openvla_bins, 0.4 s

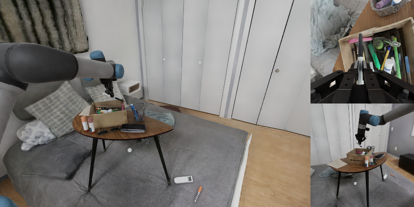R -298 -63 1100, 12 74 66, 3 66 -75, 7. Camera 572, -2 -91 -41

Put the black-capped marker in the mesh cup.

144 123 124 132 135 156 0
